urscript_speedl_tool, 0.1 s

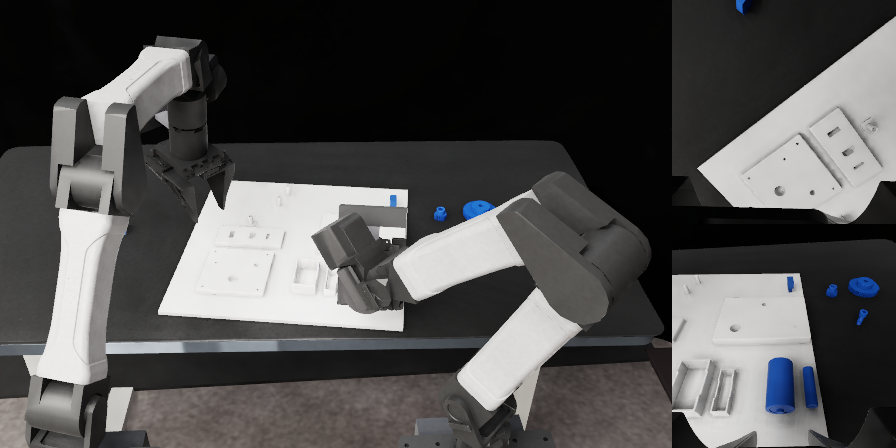R 54 720 808, 10 48 87, 99 -1 -11, 44. L -205 651 929, -9 99 8, 71 1 71, 50. Camera 776, 0 59 81, 100 0 0

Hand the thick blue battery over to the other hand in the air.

speedl(in_tool([0.000, 0.000, 0.000, 0.00, 0.00, 0.00]), a=5) # right
rq_move(105) # right
speedl(in_tool([0.000, 0.000, 0.000, 0.00, 0.00, 0.00]), a=5) # left
rq_move(84) # left
